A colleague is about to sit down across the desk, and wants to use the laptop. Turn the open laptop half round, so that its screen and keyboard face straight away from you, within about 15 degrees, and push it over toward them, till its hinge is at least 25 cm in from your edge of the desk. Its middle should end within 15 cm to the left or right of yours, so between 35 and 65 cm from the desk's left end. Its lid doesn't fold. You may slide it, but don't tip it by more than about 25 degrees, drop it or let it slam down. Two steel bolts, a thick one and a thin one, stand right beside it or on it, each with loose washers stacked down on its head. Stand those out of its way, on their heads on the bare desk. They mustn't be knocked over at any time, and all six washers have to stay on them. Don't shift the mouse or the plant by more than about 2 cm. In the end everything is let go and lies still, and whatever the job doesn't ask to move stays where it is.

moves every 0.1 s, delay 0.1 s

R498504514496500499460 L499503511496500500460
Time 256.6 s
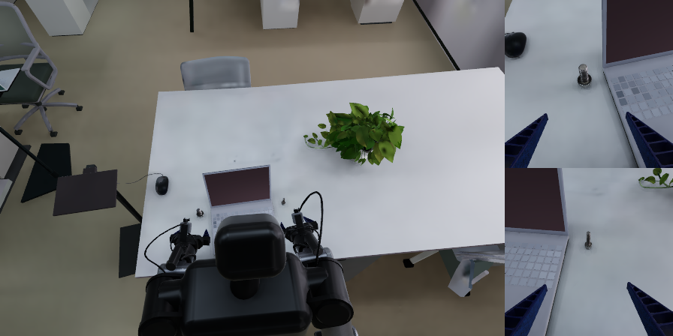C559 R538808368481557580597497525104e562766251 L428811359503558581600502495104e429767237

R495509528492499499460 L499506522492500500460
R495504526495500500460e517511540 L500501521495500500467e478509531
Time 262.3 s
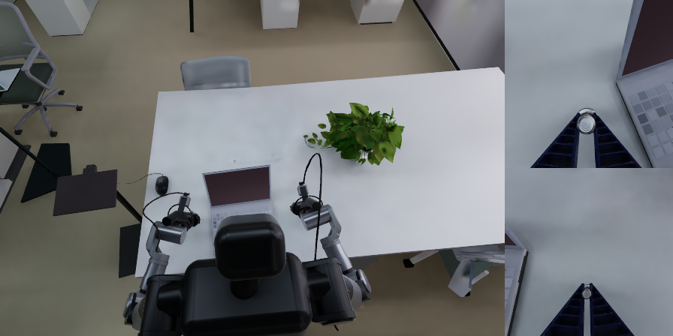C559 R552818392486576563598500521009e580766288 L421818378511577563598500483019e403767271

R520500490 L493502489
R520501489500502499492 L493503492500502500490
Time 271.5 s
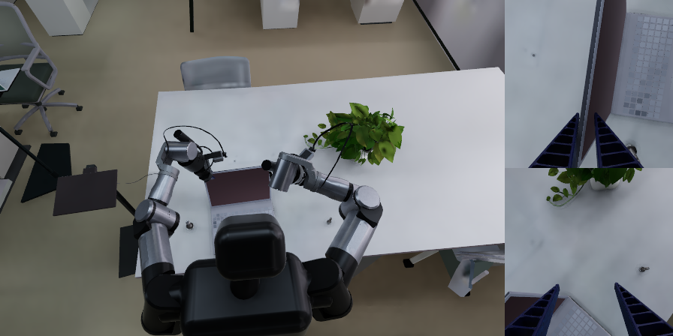C559 R542761400536581547573507432072e575710344 L450784410535592517531505405022e418720335

R471499512500510501500 L500505500500500500480
R473500511500510501500 L500505500500500500480
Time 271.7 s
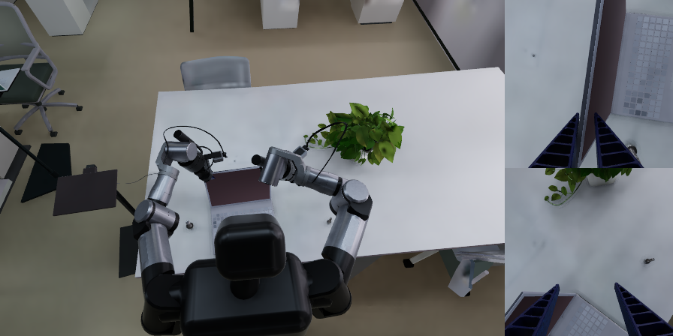C559 R536761402539581544567507427072e568708347 L450784410535592517531505405022e417720335

R469500513499511501500 L500505500
R472500511499509500500e458488509 L500505500
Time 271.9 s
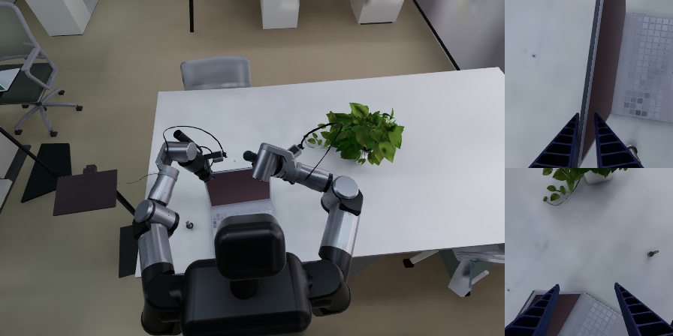C559 R529761404542582540562507422072e559706349 L450784410535592517531505405022e417720335

R472500511499510500500e456487506 L501500495498501500490
R471499514500512501500 L501495491496501500490
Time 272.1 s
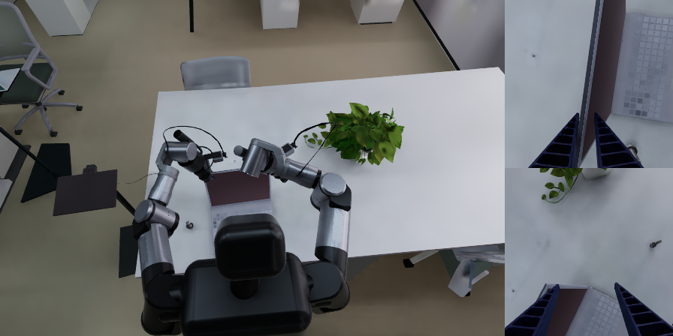C559 R524761406544582537556507417072e550704350 L450784410535592516531505405022e417719335

R471500512500510501500 L501493490495502499490
R474500511500511501500 L505486487494503498481
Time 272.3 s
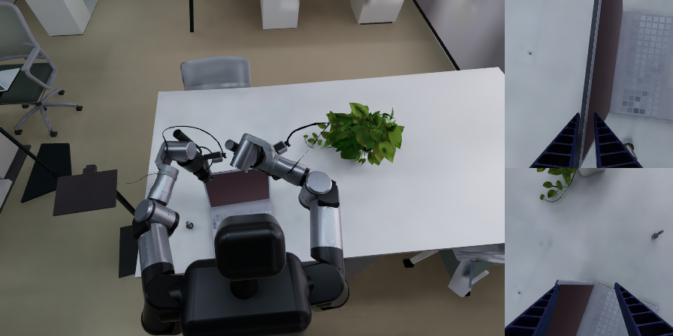C559 R517761408546582533549507413072e539703350 L448783407535593512530501405019e418718335

R470500512499512501500e425492485 L509479484494504497482
R479499508500508501500e442492485 L509483488496503497484
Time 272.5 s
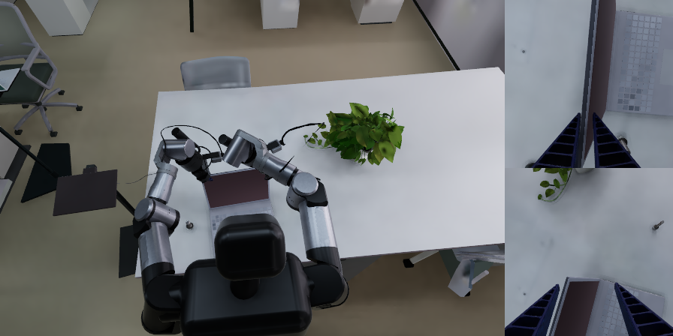C559 R511762410547583529544507410072e528702347 L449780404536593507528497404016e418717335

R494506505501505500490e473500492 L508488491497502498486
R502517502500501499490 L508487490496503498487e501489502
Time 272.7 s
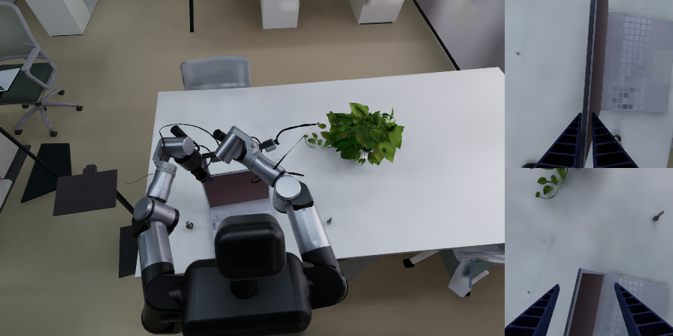C559 R509762411548583528540508409069e521702345 L449778402537593505528494404014e418715336

R501526499499500499493 L508490493497503498487e501490501
R500529499 L505495498499501499489
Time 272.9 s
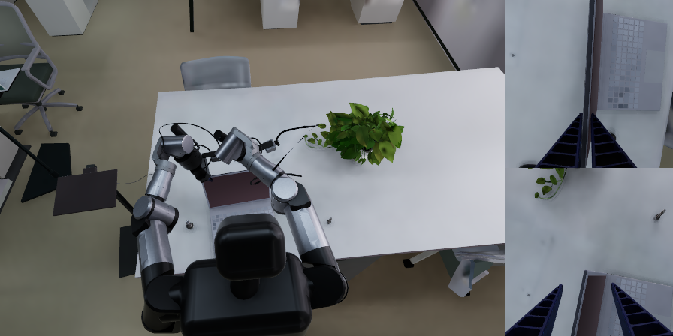C559 R509766412548583528540508409063e520704345 L450776400538592502526491404012e418714336

R499527498 L503498500500500499489
R501524498 L504498500501501499489
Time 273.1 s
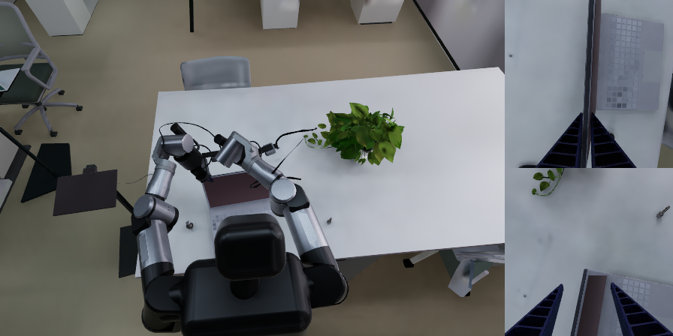C559 R509772412548583528539508408063e519706345 L450776400538592502526491404012e418713336

R500515499500499500460 L504498500
R499507499500499500460 L504498500
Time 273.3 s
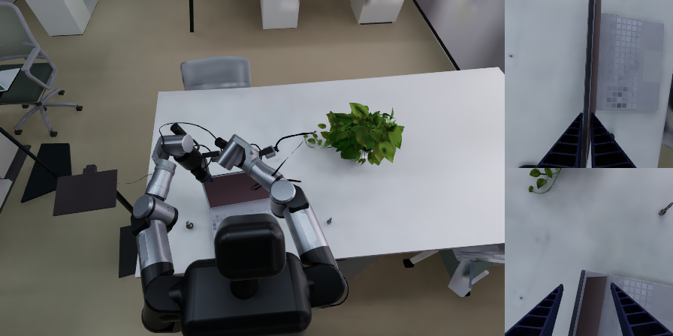C559 R509775411548583528540508409049e520708345 L450776400538592502526491404012e418713336

R500501500500500500460 L503498500
R501501499499500499470 L503499500
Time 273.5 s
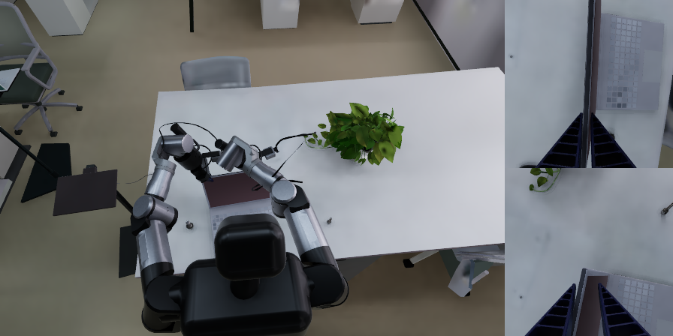C559 R509775412548583529540509409022e520708345 L451776400539592502525491404012e418713336

R500502496499500499479
R500503496499500500479
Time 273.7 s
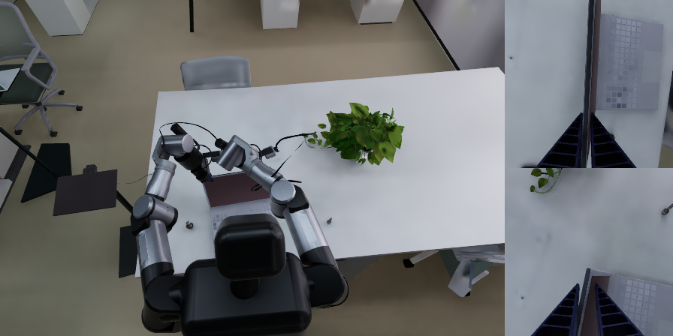C559 R509774412548583529539509409022e520708345 L451776400539592502525491404012e418713336

R500503497499499500479
R501501498498499500490 L502497500498499500490
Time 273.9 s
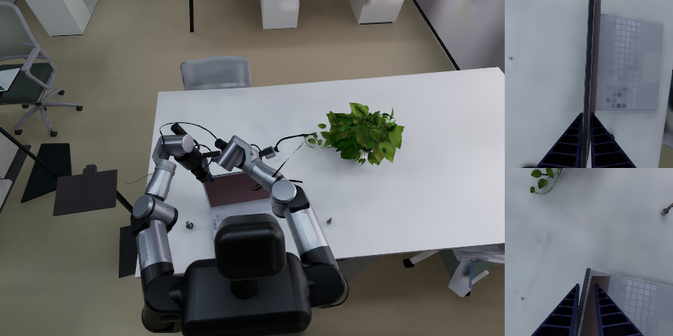C559 R509774412548583529540509409022e520708345 L451776400539592502525491403012e419713336

R503500499497498501490e504496502 L504495499497499501490
R504498504497494502490 L508492492494496501490
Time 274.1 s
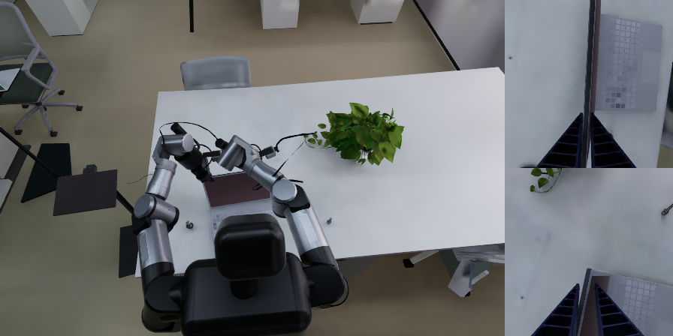C559 R510774412547584528540508409022e522707346 L451775400538592500526489404011e420712337

R505496509498489501490 L511491486491493500490
R503496515499485500490 L514494481490490497490
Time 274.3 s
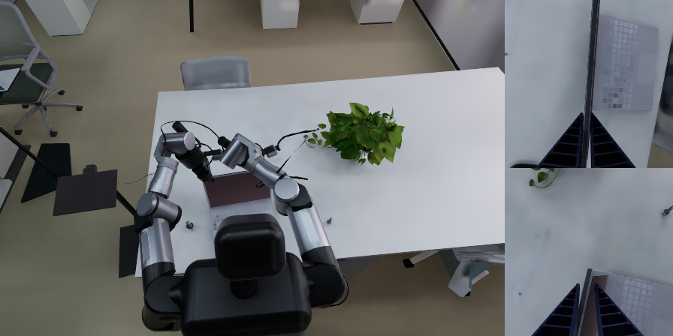C559 R510774413544585529547506412021e524706347 L453773397538592497532483407010e421711337

R501497517500483499490 L514496479489488495492
R496499517500482499490 L513499478494486496493
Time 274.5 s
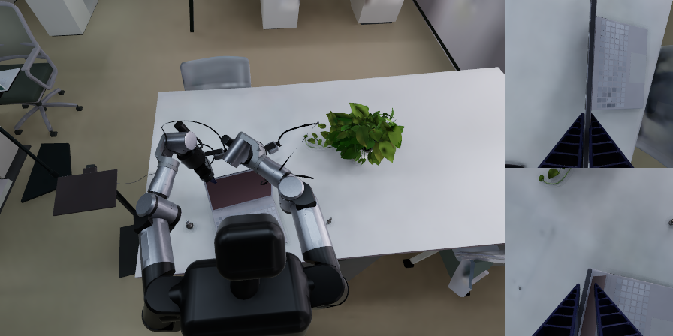C559 R511773417541585533556505418020e527706348 L456773394542591494540476412009e418713336

R493499517499481499490 L512499478498484499492e454514484
R491499520499481499490 L513500481500484499491e460509483
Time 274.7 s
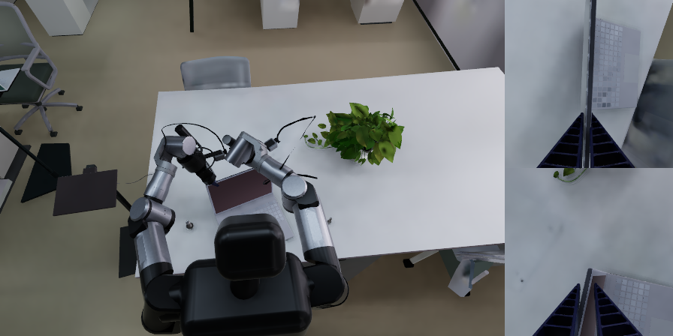C559 R510773420537585538567504426020e528705348 L458773390543590498552473419010e411716333

R489500523499482499490 L514500484500484500491
R487500520500482499490 L515501483500484499491
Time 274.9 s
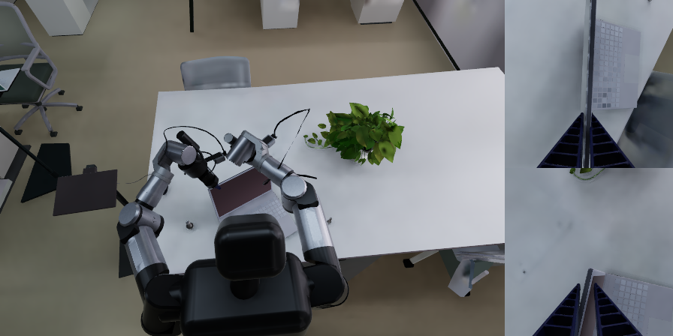C559 R508774424532585541577502436019e527706347 L461773388543590504562473427010e404718329

R486498516501482500490e498500500 L516500482500484499492
R483498511500481500490 L517500479500483499491
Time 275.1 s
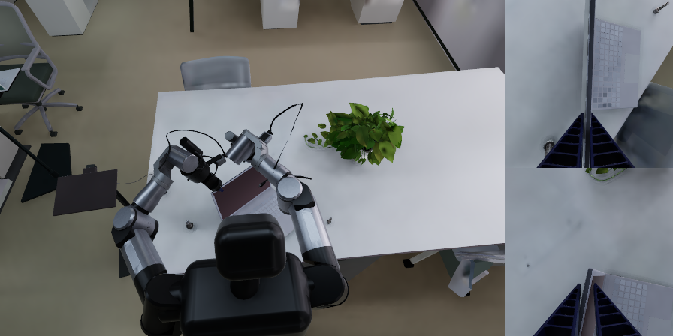C559 R505773427527585545584502446019e526706347 L464773385543590509571473436010e400719327

R481500506499481499490 L516501476500483499491
R479501503500481499490 L516501476500484499491
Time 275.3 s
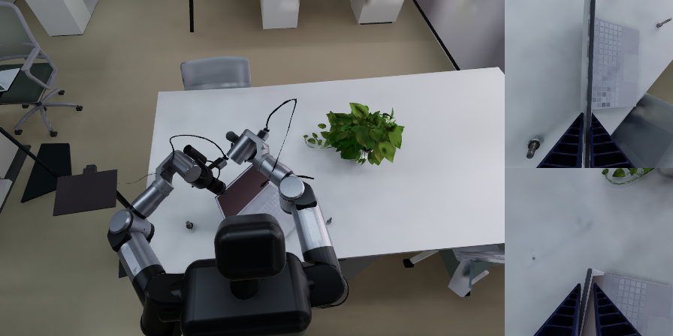C559 R502774428522585547591500458018e527706348 L467773381541590515580472447010e397720324

R478500502500481499490 L517501477501484499491
R477500502500481499490 L518500480501483499491
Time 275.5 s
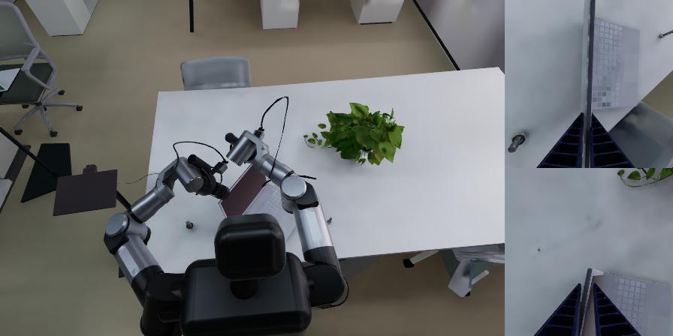C559 R498774429517585550595499470017e528706348 L470774377539590520586472458010e395721323

R476500503500481500490 L518500483501483499491
R475500502500481500490 L519500486501483499491
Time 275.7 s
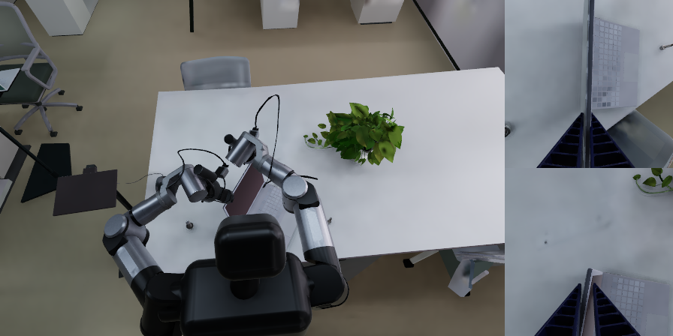C559 R494774429510585551599498483017e529706348 L473774373536590526591472470010e395722323

R475499501500481499490 L520500487501484499491
R472500499501481499490 L518501488500484499491e514511506
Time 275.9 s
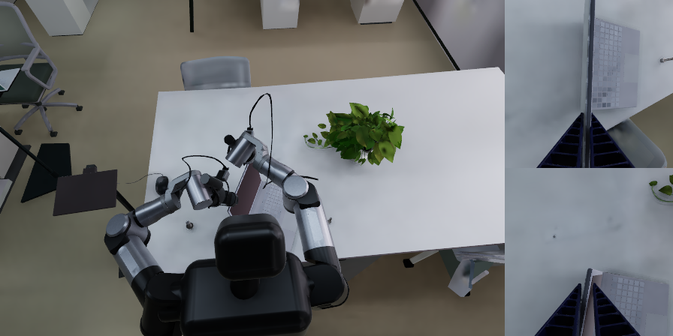C559 R490774429505586551600496496016e529706348 L477774371533589530594471483010e397723324

R469502498501481500490 L516502490501483499491e517512507
R467504495501481500490 L515504491501483499491
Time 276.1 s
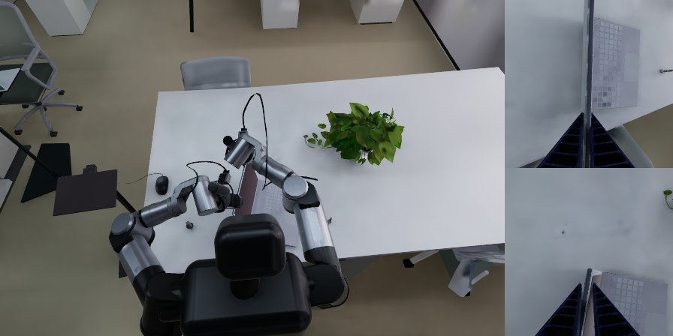C559 R485775428499585552599495510016e529707348 L480775369529589534595470496010e400725325

R467505493500482500490 L513505492501483500491
R477503495500488501490 L509502495501491500492
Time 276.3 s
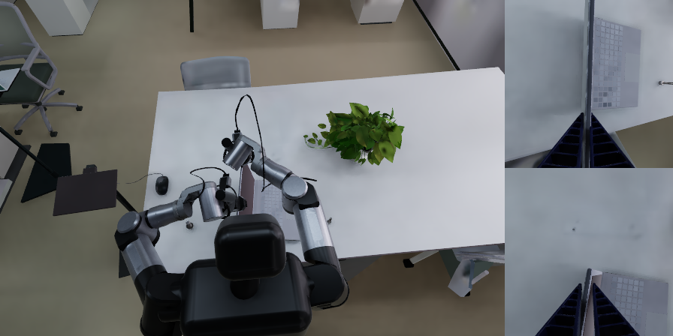C559 R479776427494586551597494522016e528707348 L482777368524589538595471509009e403727326

R481500496501491501490 L508500497501494500492
R481500495501489500490 L509499498501490500492
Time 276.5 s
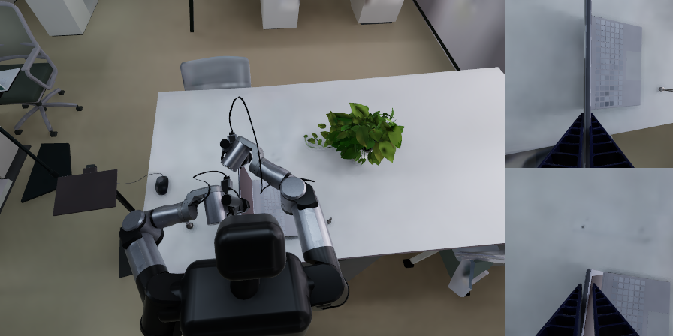C559 R477777426491586551596494527016e528708348 L483777367522589539595471513009e406728328

R482501493502490501490 L507502496502493500492e508494506
R486503492502495501490 L502504494502497500492e499492502
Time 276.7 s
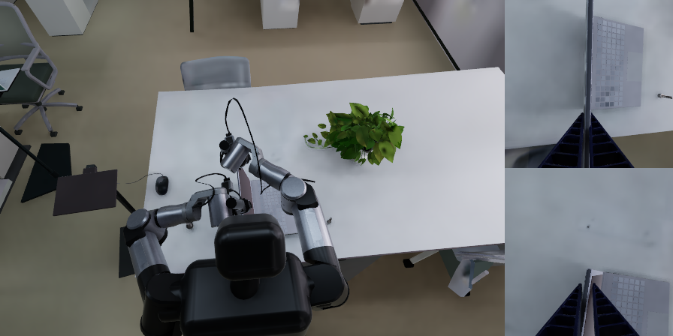C559 R474777424487585551594494533015e529708348 L485778366519589541594471520009e408728329

R490504493502497501490 L498505494
R491504494 L497506495502501500493
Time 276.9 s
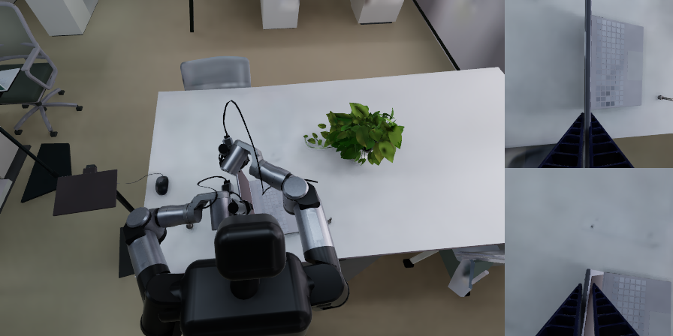C559 R472778423487585551594494534015e530708348 L485779365519589541593471520008e407727329

R493503495 L498505496
R495502497 L498503498e497494500
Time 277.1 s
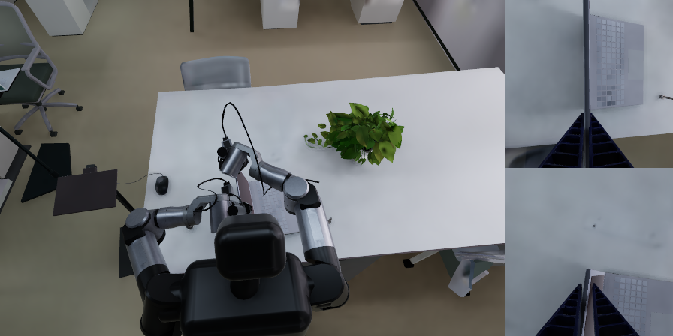C559 R472779422486584552593494535016e530709348 L484780364519589542593470519008e406727328

R495502497501499501490 L498503498502500501493e497493501
R495502498 L497504499
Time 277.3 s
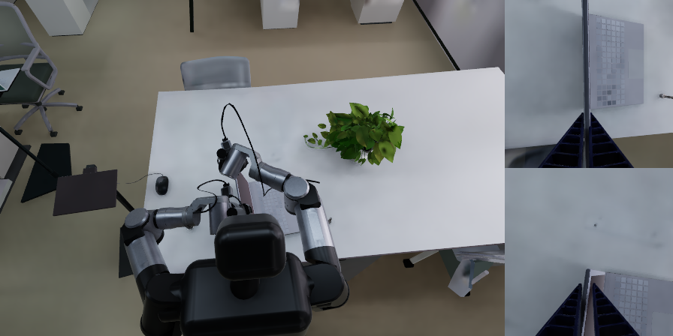C559 R471779421486584552593494535016e531709348 L484781363519588543593470520008e406726328

R494503498502499501490 L497505499
R495503498 L497505499
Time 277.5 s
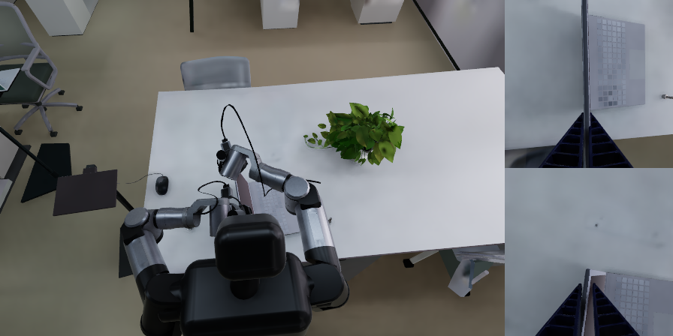C559 R471780421486584553594494535016e531709349 L484782363519588543594471519008e406726328

R496502498 L498504499
R497501499 L499502500
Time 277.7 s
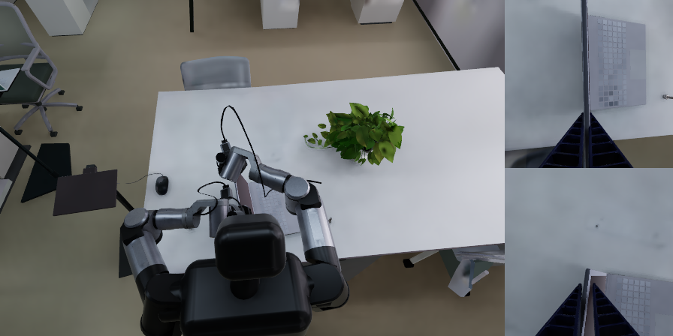C559 R470780421485583554594494535016e531710349 L483782363519588544594470519008e405726328

R497501499 L499502500
R497500499 L499502500
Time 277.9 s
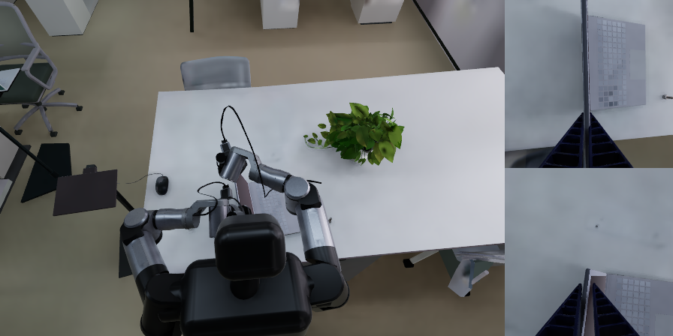C559 R470780421485583554593494535016e531710349 L483782363519588544594470519008e405727328

R497500499 L499502500
R498501499 L499502500
R498501499 L499502500
R498500499 L499502500
R498500499 L499502500
R498500499500500500521 L499502500501500500530
R498500499500500500521 L499502500501500500530
R499501499500500500518 L497503499500500501522
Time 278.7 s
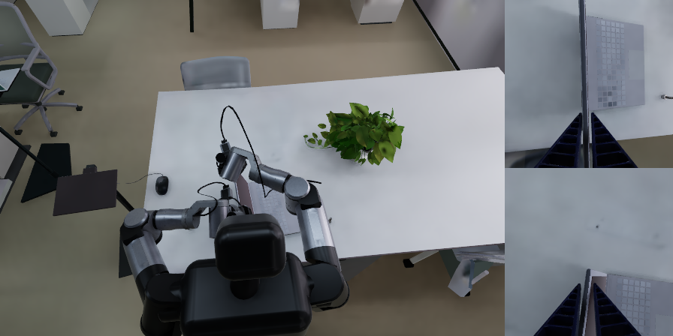C559 R469780420484583554593494536033e531710349 L484782363520587544594470518032e405727328

R503500501 L497502500500500501505
R503500501 L498501500
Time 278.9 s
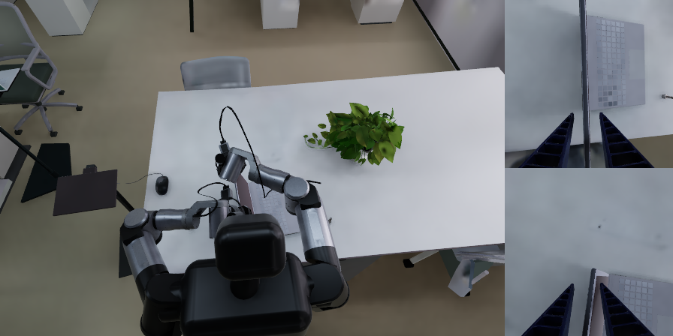C559 R469780420484583554593494536036e531710348 L484783363519588544594470518036e405727328

R503500501
R502500501
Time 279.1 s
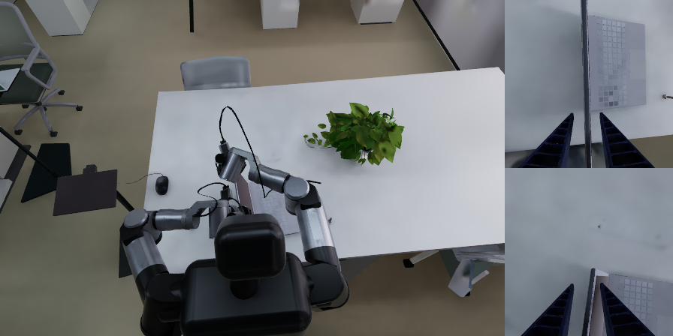C559 R469780420485583554593494536036e531710348 L483783363519588544594470519036e405727328

R497486500500500500536 L495486500500500500537
R492471499500500500536 L491472499500500500536
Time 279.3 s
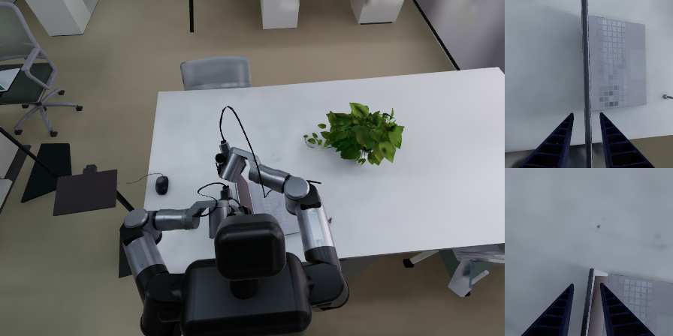C559 R470779420485583553593494535048e531708348 L482782362518588543594471519049e404725328

R501463493500501500524 L481463506502500498524
R515466485499502500506 L471463510501500497506
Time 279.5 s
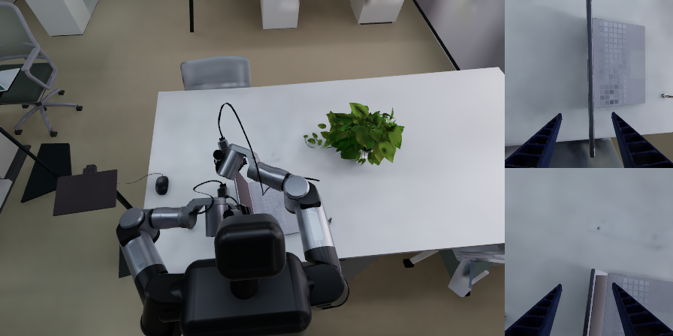C559 R469772419486583553594494534071e533705349 L479774362519588544594470519072e400722326

R526481482499502499500 L467478514501500496500
R527494482500502499500 L469492515501500496500
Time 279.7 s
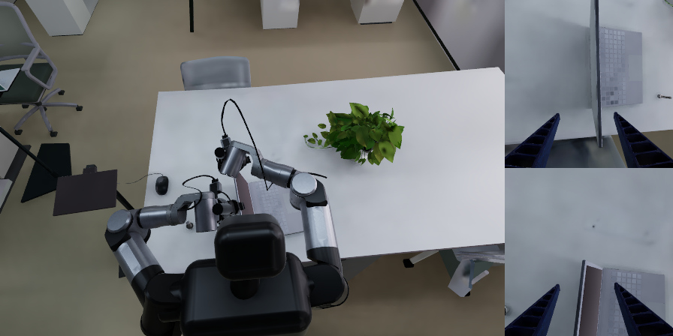C559 R475767416487584553595494532072e538702350 L472769365522587545593467518073e394718322

R530502481499502499500 L468501513500500496500
R519503488 L481499510
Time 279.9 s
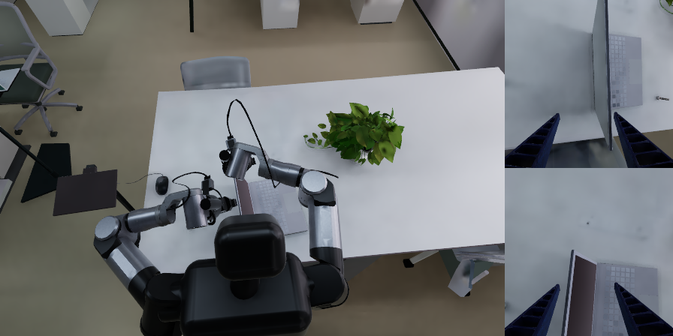C559 R481767413489584553595494530072e545701350 L466769367524586545592465517073e388717317

R517502486499501499500e519505499 L481500513499499497500
R522503480499502499500e525505498 L479499519500501496500
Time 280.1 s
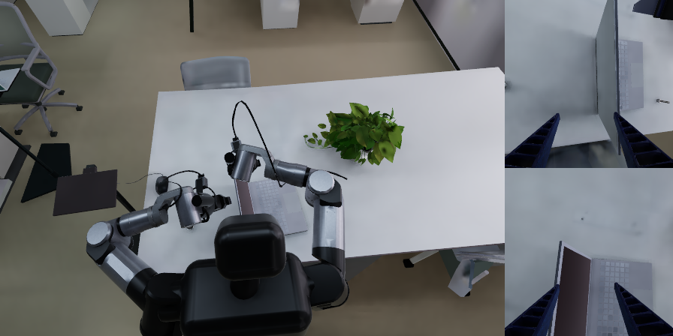C559 R485767411490584553595493529072e550701350 L463769369526586544592463516073e384716313

R528503476498503499500 L470500525500498496500
R515501485 L483500514
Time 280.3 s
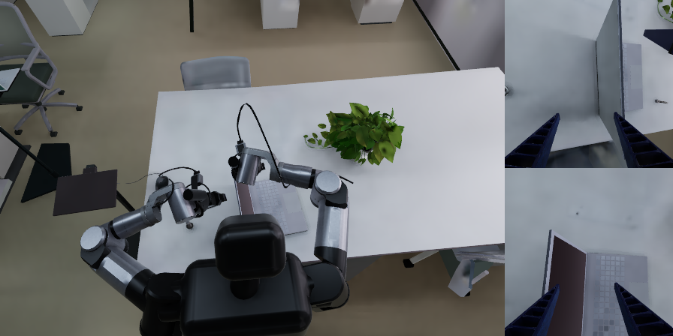C559 R491768407492585552596493526072e554701350 L457769373529585544591461516073e381716310

R510501481 L487500519
R511501471 L488499527
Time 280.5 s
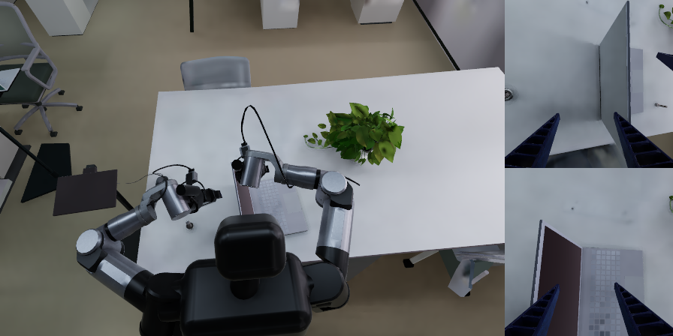C559 R493768404492585552596493526072e558701349 L454769376529585544590461517073e381716309

R515501465 L485499535
R507501479 L492498522
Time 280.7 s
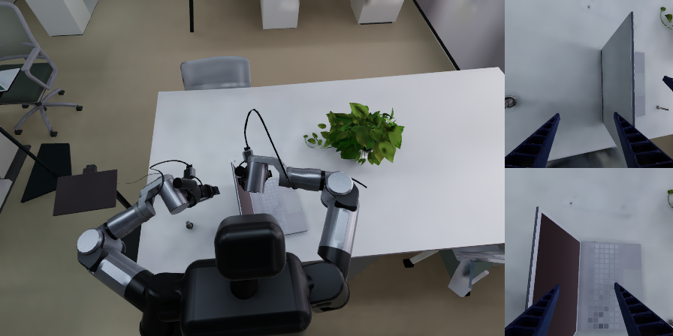C559 R497768397493585552596493526072e562701348 L450769383528585544590461517073e381716309

R500501478 L499498522
R496500469 L504498530
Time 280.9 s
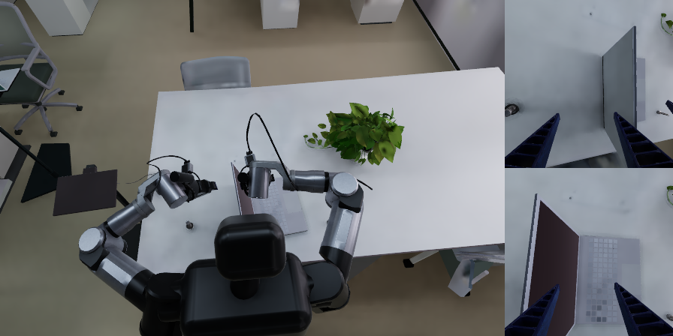C559 R498768394493585552596493525072e564700348 L449769386528585544590461518073e383716312

R496500461e502506500 L503498537
R497499478e501506500 L502499522
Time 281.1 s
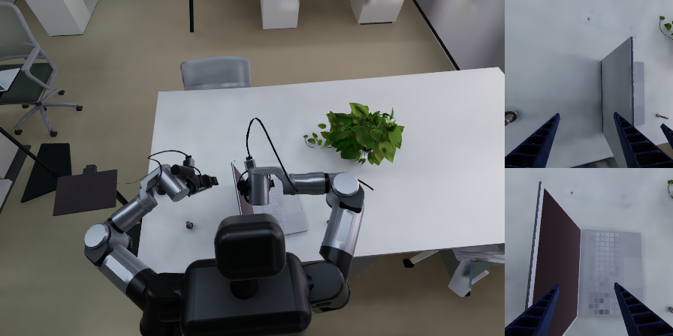C559 R498768386493585552596492525072e565701348 L450769394529585544590461517073e386717315

R490501479500500497500 L509499520500500502500e519506517
R483500473500502494500 L518499525499501503500e530505525
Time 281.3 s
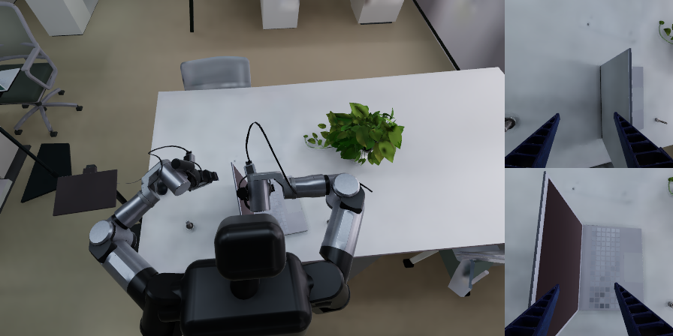C559 R497768382495585552597491524072e562701348 L450770397527586544591462518073e390718319

R478499467500501492500 L524497531499501502500
R488499481500501495500 L511497520
